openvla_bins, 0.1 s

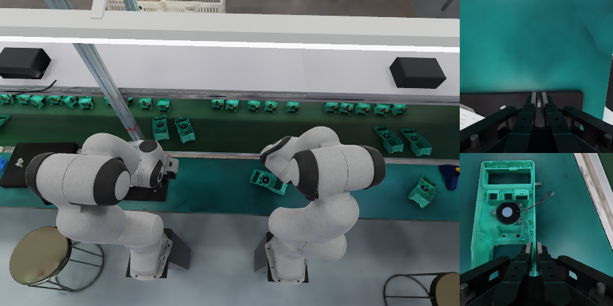R 250 117 1247, -16 40 90, 43 -79 43, 5. L -315 143 1218, -1 52 85, -3 85 -52, 5. Camera 1202, 1 -48 -88

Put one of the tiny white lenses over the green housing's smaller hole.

128 128 128 128 128 128 76 135 125 127 128 129 129 0
